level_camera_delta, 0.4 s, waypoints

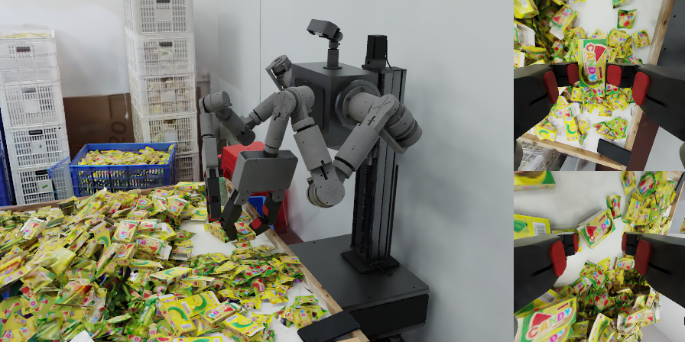R -155 820 1742, 11 81 -58, 14 -59 -79, 106. L -31 735 1450, -23 96 17, 89 14 43, 28. Camera 883, 0 34 94, 100 0 0

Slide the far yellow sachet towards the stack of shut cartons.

R492505500501488499499 L500500500500500500490
